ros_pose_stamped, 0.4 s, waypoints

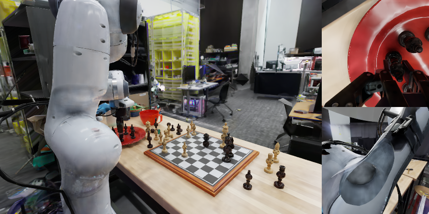R 313 400 45, 0 0 -100, 51 86 0, 21. Camera -100 -405 431, 64 73 -26, 75 -66 -3
pose: {position: {x: 0.3132, y: 0.4001, z: 0.0454}, orientation: {x: -0.262, y: -0.965, z: 0.002, w: 0.001}}
gripper: {position: 0.0213}

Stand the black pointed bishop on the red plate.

pose: {position: {x: 0.3101, y: 0.4009, z: 0.0520}, orientation: {x: -0.260, y: -0.966, z: -0.009, w: -0.002}}
gripper: {position: 0.0414}
